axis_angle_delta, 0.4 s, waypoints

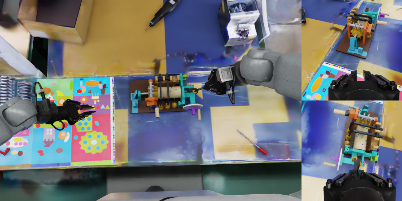R 439 -194 188, 10 28 -96, 97 20 16, 7. L 372 240 152, 23 -62 -75, -94 -34 0, 17. Camera 136 23 1135, 26 -1 -96, -3 -100 0

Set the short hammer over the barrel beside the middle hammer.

right position: 0.6 2.5 0.0; rotation: -0.24 -0.06 0.97 18.1; gripper: 0.0
left position: 0.0 0.0 0.0; rotation: -0.92 -0.38 -0.09 0.1; gripper: 1.8
